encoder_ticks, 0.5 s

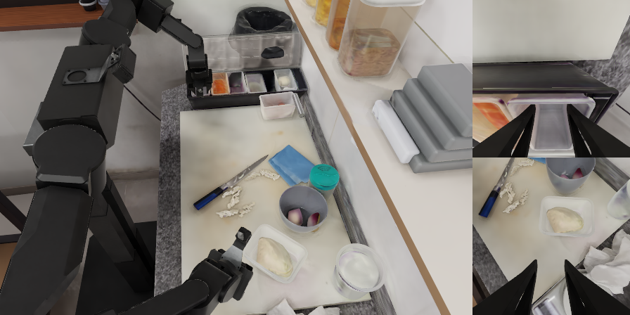R joints -74 90 99 -116 -69 21 30, 304 -329 167, 36 46 -81, 78 -62 -1, 38. L joints 60 -83 -91 106 32 -53 -48, 247 452 73, 1 17 -99, -100 2 0, 45. Camera 266 -625 922, 7 64 -77, 99 -12 0
1206,3069,3178,726,1259,2291,2395,38,2736,1106,1009,3252,2408,1447,1499,45

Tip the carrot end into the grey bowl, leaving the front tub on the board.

1206,3069,3178,726,1259,2291,2395,38,2761,1100,1021,3256,2445,1416,1470,65
